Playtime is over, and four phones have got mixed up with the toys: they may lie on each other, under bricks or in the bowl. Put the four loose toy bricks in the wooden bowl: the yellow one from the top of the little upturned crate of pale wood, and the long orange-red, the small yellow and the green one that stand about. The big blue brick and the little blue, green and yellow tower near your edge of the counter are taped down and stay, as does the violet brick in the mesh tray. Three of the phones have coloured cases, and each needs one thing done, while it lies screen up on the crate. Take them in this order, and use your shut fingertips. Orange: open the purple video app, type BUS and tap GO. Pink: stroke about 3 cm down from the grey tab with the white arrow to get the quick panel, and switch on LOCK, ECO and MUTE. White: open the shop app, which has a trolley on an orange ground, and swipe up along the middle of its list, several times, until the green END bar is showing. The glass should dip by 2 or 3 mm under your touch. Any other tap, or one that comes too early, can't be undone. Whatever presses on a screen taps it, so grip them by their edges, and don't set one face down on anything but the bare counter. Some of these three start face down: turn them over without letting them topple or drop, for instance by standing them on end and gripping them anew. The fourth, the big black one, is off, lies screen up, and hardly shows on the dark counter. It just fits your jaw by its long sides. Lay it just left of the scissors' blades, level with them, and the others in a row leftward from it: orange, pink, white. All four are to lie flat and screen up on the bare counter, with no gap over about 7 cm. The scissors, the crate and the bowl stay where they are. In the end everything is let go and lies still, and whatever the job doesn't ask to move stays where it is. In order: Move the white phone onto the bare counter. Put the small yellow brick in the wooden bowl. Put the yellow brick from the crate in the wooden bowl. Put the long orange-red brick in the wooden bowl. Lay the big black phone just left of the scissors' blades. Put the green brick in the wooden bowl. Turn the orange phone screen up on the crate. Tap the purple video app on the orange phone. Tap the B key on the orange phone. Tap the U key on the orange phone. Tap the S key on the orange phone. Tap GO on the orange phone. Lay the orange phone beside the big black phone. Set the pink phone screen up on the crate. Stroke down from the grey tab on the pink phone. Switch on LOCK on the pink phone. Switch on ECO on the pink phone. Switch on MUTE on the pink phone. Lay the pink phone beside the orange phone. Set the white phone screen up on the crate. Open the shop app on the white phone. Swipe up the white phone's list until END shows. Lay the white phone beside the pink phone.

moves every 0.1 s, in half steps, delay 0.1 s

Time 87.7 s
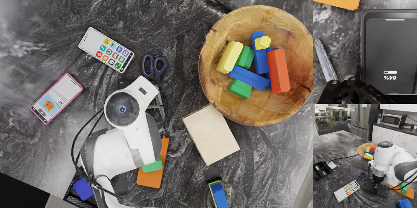C591 R480742246497600499400497498084e514613151

R497512518
R497510516
R498508512
R502506507
hold
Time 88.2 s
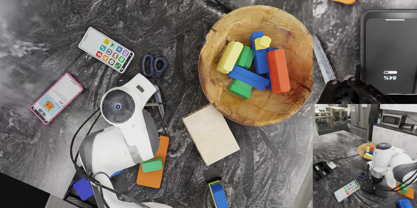C591 R480744249499600499400499499084e514614153

hold
R501496496
R501496496
R501496496
R501496496
R501496496
R501496496
R501496496
R501496496
R501496496
R501496496
R501496496
R501498496
R502498494
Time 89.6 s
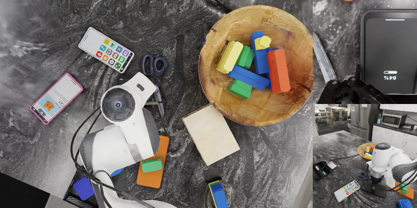C591 R480744249499600500400499499084e514615154

R502500494
R502500494
R502502494
R501502496
hold
hold
